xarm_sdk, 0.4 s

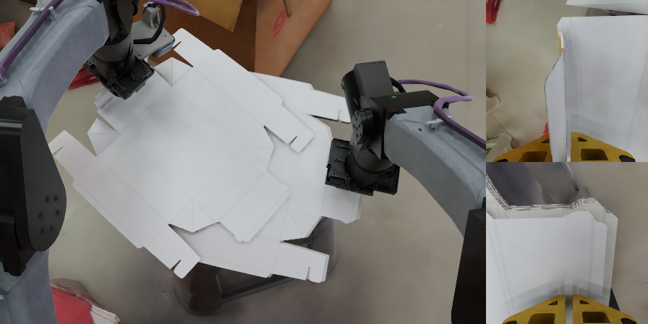R 350 -143 10, 1 0 -100, -14 -99 0, 0. L 467 245 62, 12 19 -97, -58 -78 -23, 3. Camera 118 7 700, 34 4 -94, 10 -99 0
right.set_servo_cartesian([350.4, -143.3, 9.5, -180.0, -0.4, -8.0])
right.set_gripper_position(0)
left.set_servo_cartesian([467.3, 245.5, 62.2, -166.8, 1.0, -36.1])
left.set_gripper_position(25)

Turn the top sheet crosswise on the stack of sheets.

right.set_servo_cartesian([347.6, -144.3, 7.5, -180.2, 0.3, -8.1])
left.set_servo_cartesian([498.7, 216.7, 51.3, -167.9, 1.0, -57.5])
left.set_gripper_position(0)
